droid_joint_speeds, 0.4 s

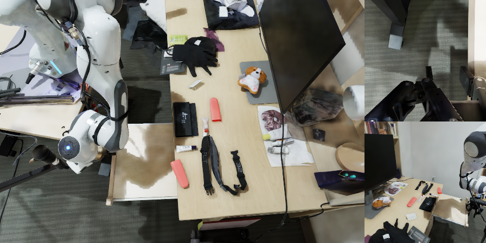R joints -12 59 -35 -122 71 136 -26, 245 -334 -77, -4 28 -96, 98 21 2, 40. Camera 638 -613 919, -8 44 -89, 98 18 0

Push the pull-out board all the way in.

[-0.14, -0.01, 0.18, 0.16, 0.23, -0.11, -0.09, 0.32]
